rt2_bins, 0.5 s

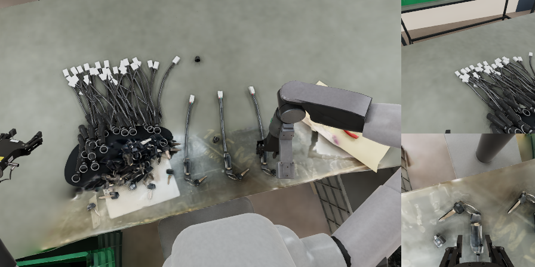R 279 -219 39, -23 9 -97, 29 96 3, 35. L 464 435 194, 71 -29 -64, -39 -92 -2, 64. Camera 119 39 997, 28 -7 -96, -25 -97 0

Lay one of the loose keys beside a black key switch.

0 135 100 158 154 115 75 127 117 110 104 155 176 98 26
